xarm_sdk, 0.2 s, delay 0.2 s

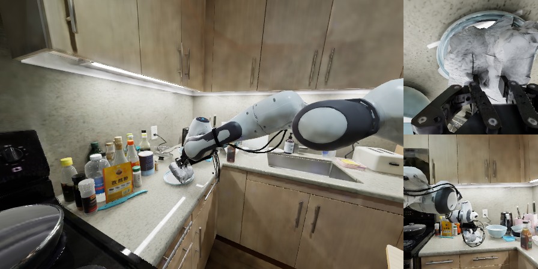R 895 67 78, 48 3 -88, -7 100 0, 32. Camera 268 438 434, 76 -62 -21, -63 -77 3
arm.set_servo_cartesian([895.4, 66.6, 78.2, -179.8, 28.8, -175.8])
arm.set_gripper_position(308)

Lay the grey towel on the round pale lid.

arm.set_servo_cartesian([895.2, 68.3, 78.2, -179.8, 28.8, -175.8])
arm.set_gripper_position(0)
